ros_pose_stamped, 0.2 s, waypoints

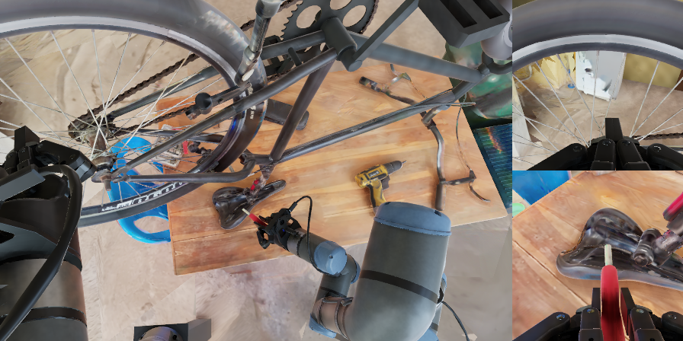R 365 14 109, 48 56 -67, 73 -68 -4, 19. L 315 276 844, 88 35 -31, 40 -91 8, 0. Camera 143 40 1168, 35 -2 -94, -6 -100 0
right_pose: {position: {x: 0.3648, y: 0.0136, z: 0.1090}, orientation: {x: -0.842, y: -0.359, z: -0.363, w: 0.177}}
right_gripper: {position: 0.0194}
left_pose: {position: {x: 0.3149, y: 0.2757, z: 0.8444}, orientation: {x: -0.787, y: -0.188, z: -0.581, w: 0.086}}
left_gripper: {position: 0.0001}

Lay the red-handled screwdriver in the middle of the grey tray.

right_pose: {position: {x: 0.3853, y: 0.0769, z: 0.1189}, orientation: {x: -0.873, y: -0.273, z: -0.371, w: 0.159}}
right_gripper: {position: 0.0002}
left_gripper: {position: 0.0002}
